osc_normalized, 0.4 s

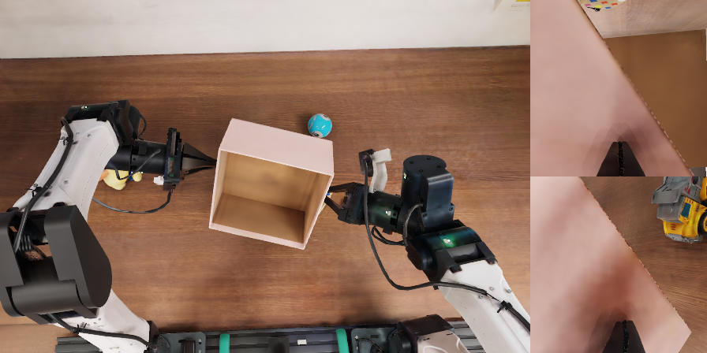R 267 -90 184, 46 75 -48, 14 -59 -79, 0. L 325 109 202, -2 -95 -30, 100 -5 8, 0. Camera 68 27 788, 37 -1 -93, -4 -100 0

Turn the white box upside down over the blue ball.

[0.253, -0.166, 0.060, -0.049, -0.459, 0.121, 1.00, 0.171, -0.158, 0.065, -0.088, -0.447, -0.042, 1.00]
